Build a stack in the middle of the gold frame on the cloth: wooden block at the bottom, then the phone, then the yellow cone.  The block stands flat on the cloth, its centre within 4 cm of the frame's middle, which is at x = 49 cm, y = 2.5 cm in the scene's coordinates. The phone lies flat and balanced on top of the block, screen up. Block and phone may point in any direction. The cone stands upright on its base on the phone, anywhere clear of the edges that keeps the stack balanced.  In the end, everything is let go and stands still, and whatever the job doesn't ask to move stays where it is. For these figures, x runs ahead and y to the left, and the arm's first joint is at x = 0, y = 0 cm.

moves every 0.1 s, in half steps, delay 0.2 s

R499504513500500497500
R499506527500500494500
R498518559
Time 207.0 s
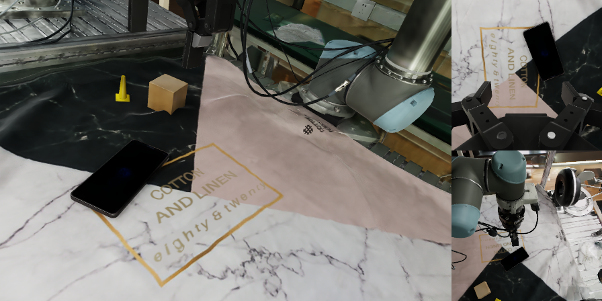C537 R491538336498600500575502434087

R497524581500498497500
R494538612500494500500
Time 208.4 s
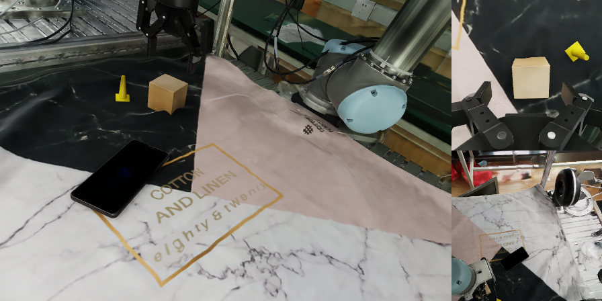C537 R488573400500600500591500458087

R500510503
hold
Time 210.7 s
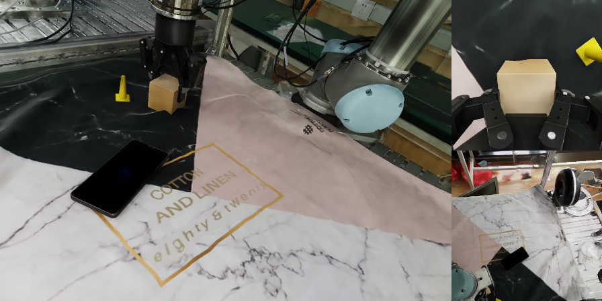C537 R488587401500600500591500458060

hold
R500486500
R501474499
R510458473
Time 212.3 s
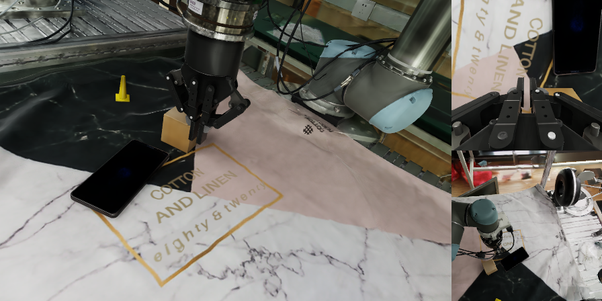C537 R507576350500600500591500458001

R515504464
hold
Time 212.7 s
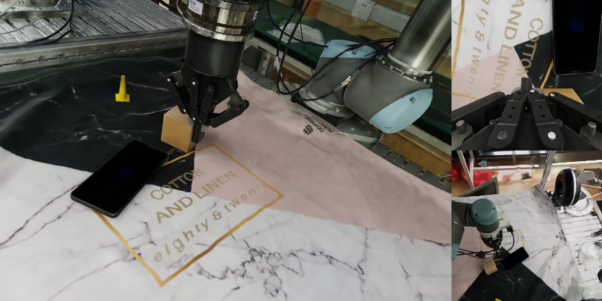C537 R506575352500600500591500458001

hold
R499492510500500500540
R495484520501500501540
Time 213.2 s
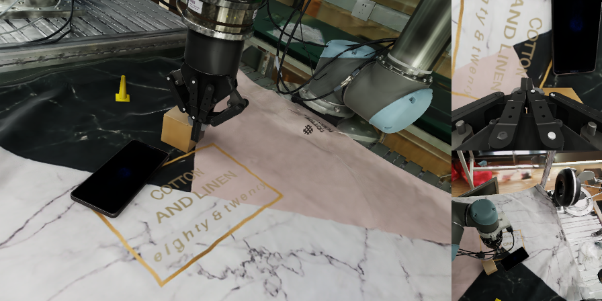C537 R506574354500600500591500458014

R470496597500502500540
R473506596500502500540
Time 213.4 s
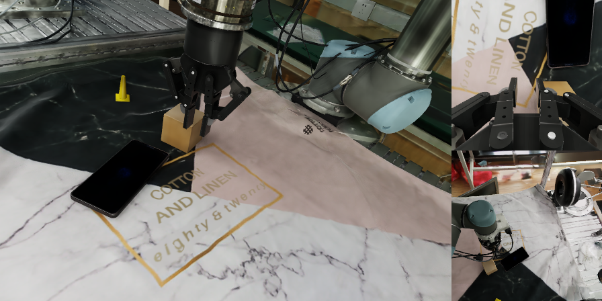C537 R503573360500600500591500458039

R480516572500500500535
R488520544500500500523
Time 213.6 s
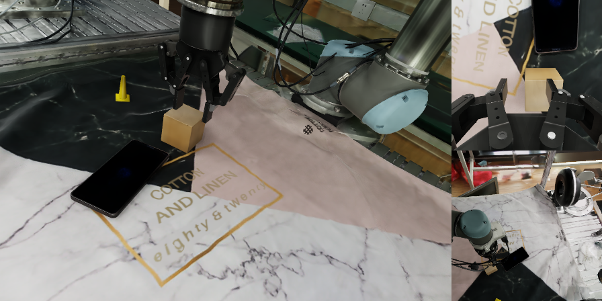C537 R501573369500600500590500457064

R496514513500500500511
R499508507
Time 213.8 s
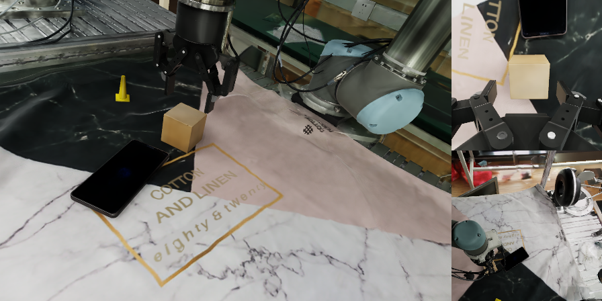C537 R499575374500600500591500458087

hold
hold
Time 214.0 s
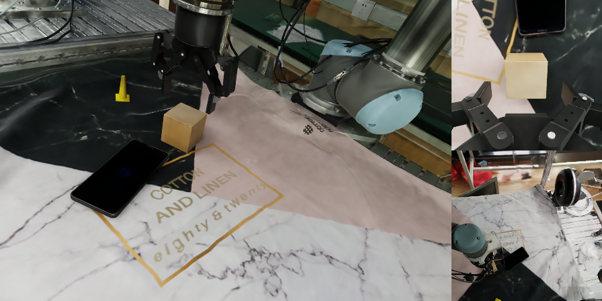C537 R499575374500600500591500457087

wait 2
R501512499
R501524499
R501544499
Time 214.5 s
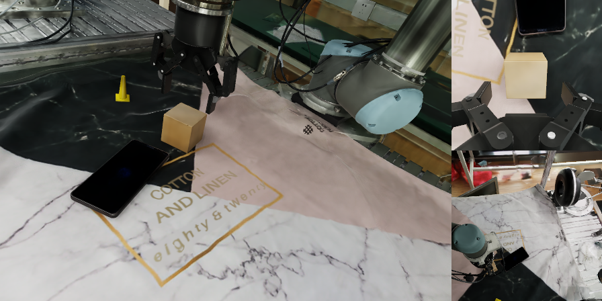C537 R499576375500600500591500457087

R503556500
R503552500
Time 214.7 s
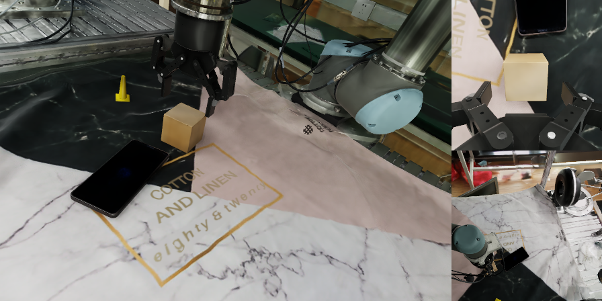C537 R499579374500600500591500457087

R503538500
R501522499
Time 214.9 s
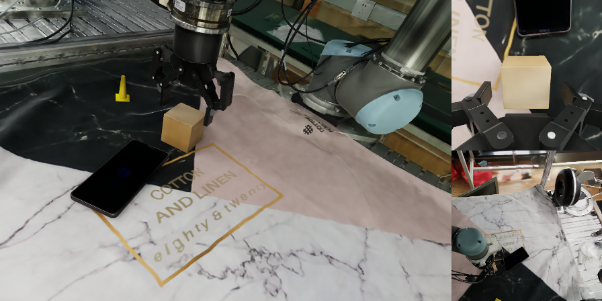C537 R499585375500600500591500457087

R501516499
R500508500500500500460
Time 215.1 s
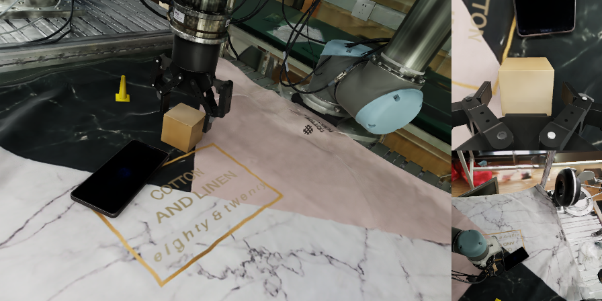C537 R499587374500600500591500457087

R500504500500500500460
R500498500500500500460
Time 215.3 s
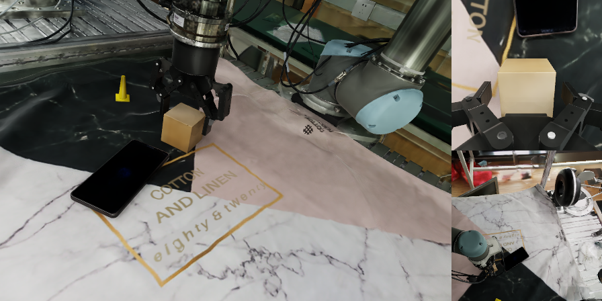C537 R499587374500600500591500457086

R500496500500500500460
R500498500500500500460
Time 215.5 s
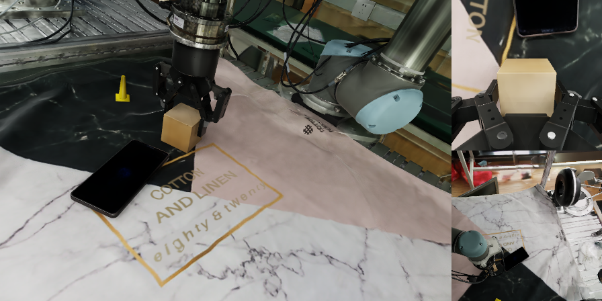C537 R499587374500600500591500457059

R499498499500500500460
R499498499500500500460
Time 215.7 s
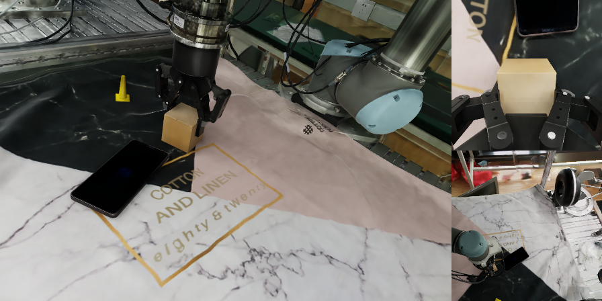C537 R500587375500600500591500457059

hold
hold
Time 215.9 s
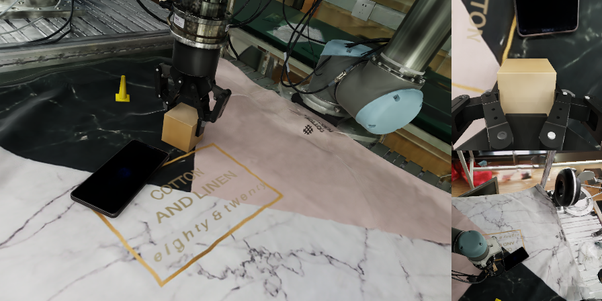C537 R499587374500600500591500457059

hold
R500488500
R500476500
R507462476500496500490
R514458455500494500490
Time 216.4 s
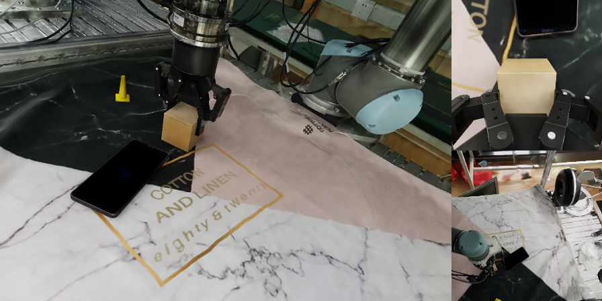C537 R500585374500600500590500457059

R526462419500486500490
R533472401500480500490
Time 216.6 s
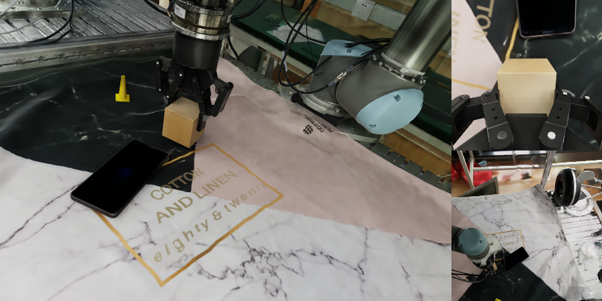C537 R501581371500600500591500459059

R538482384500472500490
R538490381500472500490
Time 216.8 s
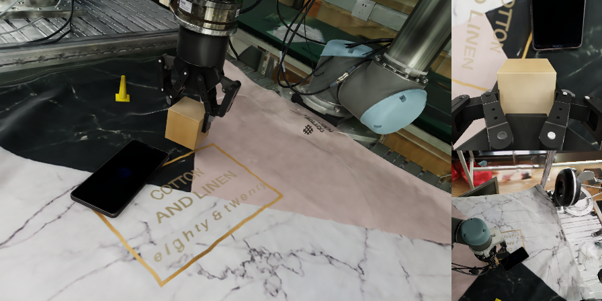C537 R503579362500600500593500464059

R536502392500476500490
R533512403500480500490
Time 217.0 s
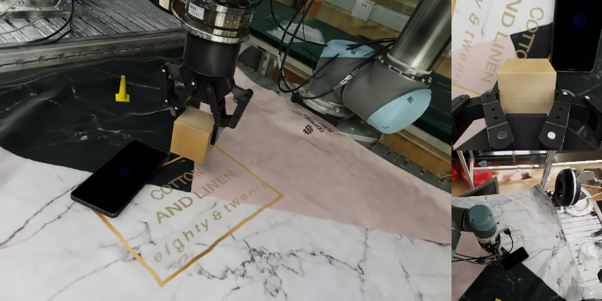C537 R507577351500600500596500473059

R519520438500488500490
R511524460500494500490
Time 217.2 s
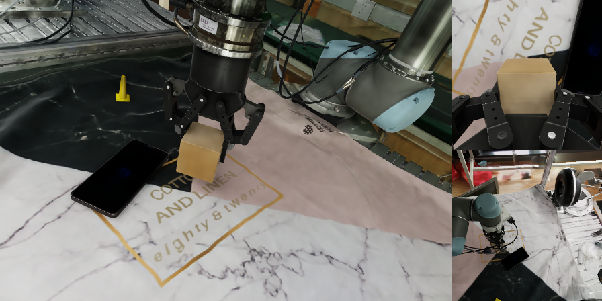C537 R510578342500600500598500480059

R503516486
R503508494
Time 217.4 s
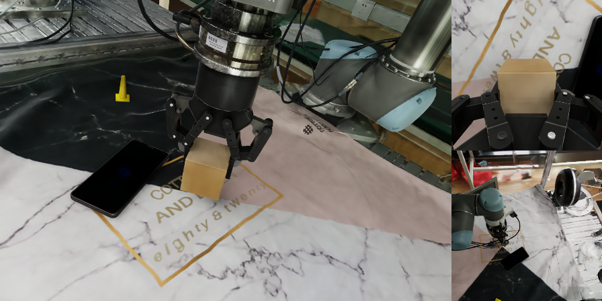C537 R511580338500600500598500482059

hold
hold
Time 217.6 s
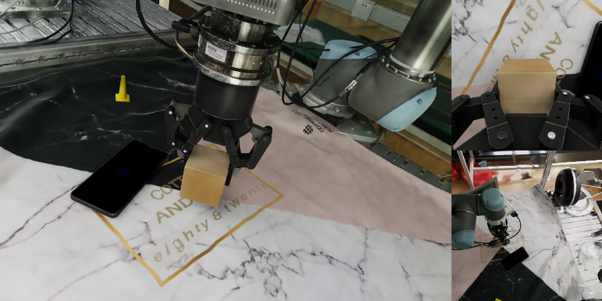C537 R511581337500600500598500482059

hold
R501514501
R501524501
R500530500
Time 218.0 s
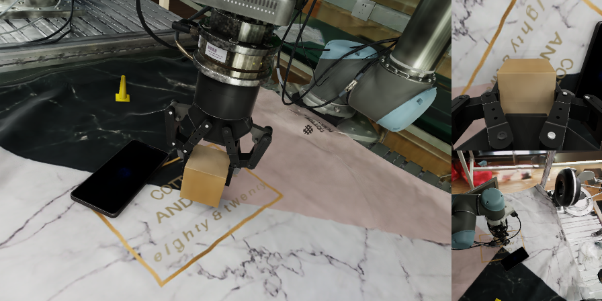C537 R511581337500600500598500482059

R500526500
R500520500
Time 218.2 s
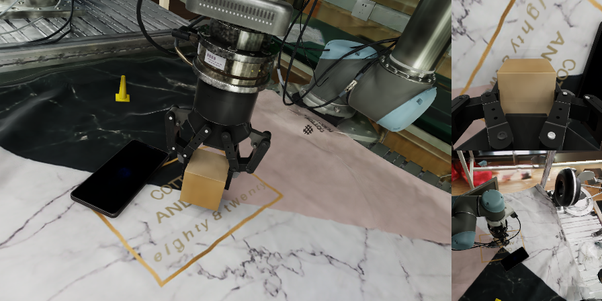C537 R512584337500600500598500482059

R500514500
R500506500
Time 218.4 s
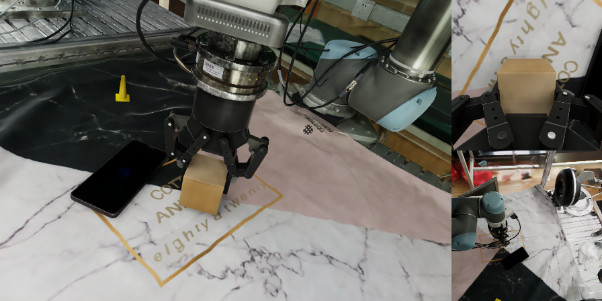C537 R512586337500600500598500482059

hold
R500500500500500500528
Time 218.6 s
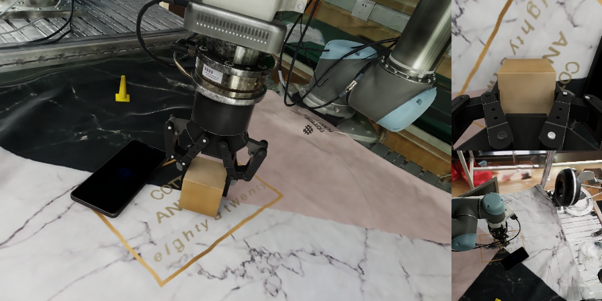C537 R512587337500600500598500482059

R499498499500500500528
R499498499500500500528
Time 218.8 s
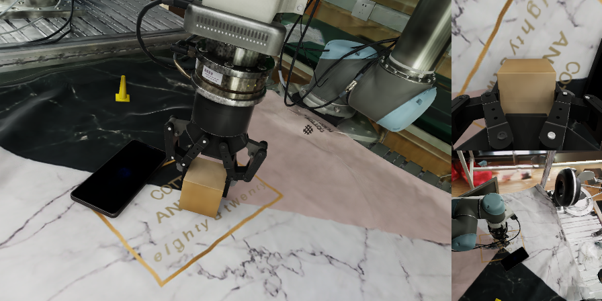C537 R512587337500600500598500482063

R499498499500500500521
R500500500500500500509
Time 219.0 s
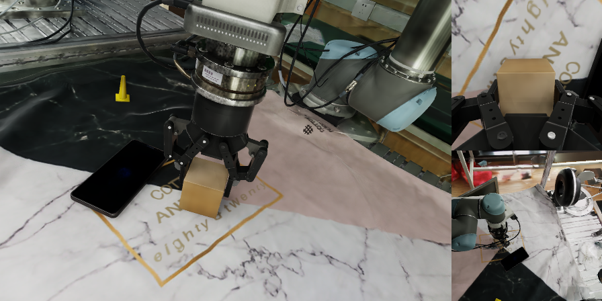C537 R512587337500600500598500482079

hold
hold
